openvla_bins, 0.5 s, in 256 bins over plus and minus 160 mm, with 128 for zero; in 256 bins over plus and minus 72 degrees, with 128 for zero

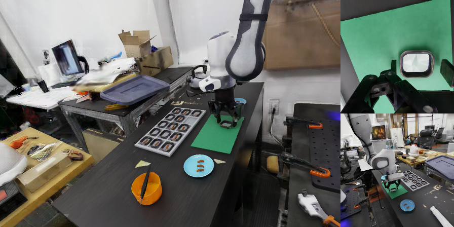R 235 39 738, 22 86 46, 72 17 -67, 66. Camera 450, -22 -86 -47

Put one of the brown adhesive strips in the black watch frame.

128 107 121 129 132 130 191
